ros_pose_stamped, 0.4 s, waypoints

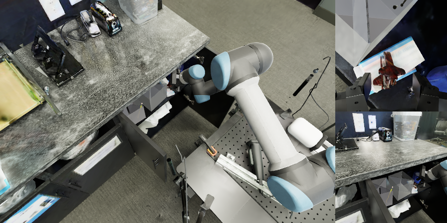R 786 -18 110, 52 12 -84, 70 -63 34, 49. Camera 225 490 1231, 34 -29 -89, -64 -77 0
pose: {position: {x: 0.7857, y: -0.0181, z: 0.1104}, orientation: {x: 0.861, y: 0.425, z: 0.272, w: 0.064}}
gripper: {position: 0.0490}

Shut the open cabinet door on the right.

pose: {position: {x: 0.6834, y: -0.0150, z: 0.1493}, orientation: {x: 0.823, y: 0.552, z: 0.132, w: 0.016}}
gripper: {position: 0.0488}
